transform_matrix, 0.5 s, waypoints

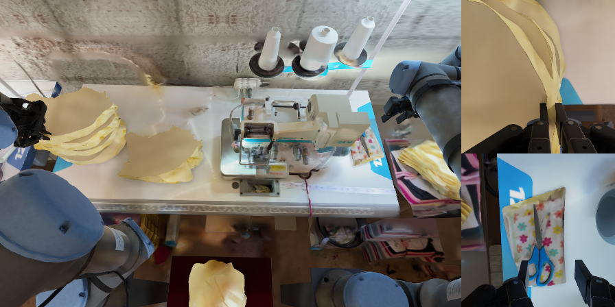R 513 -531 152, 1 16 -99, -3 99 16, 48. L 422 545 155, 17 -2 -99, -98 9 -17, 10. Camera 12 -15 866, 45 0 -89, 2 -100 1
right matrix: -0.999 -0.034 0.007 0.513 -0.032 0.987 0.158 -0.531 -0.012 0.157 -0.987 0.152; gripper: 0.048
left matrix: -0.087 -0.982 0.170 0.422 -0.996 0.085 -0.015 0.545 0.000 -0.171 -0.985 0.155; gripper: 0.010

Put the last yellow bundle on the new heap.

right matrix: -0.999 -0.034 0.007 0.513 -0.033 0.987 0.157 -0.531 -0.012 0.157 -0.987 0.152
left matrix: -0.087 -0.982 0.169 0.420 -0.996 0.086 -0.017 0.520 0.002 -0.170 -0.985 0.206; gripper: 0.046
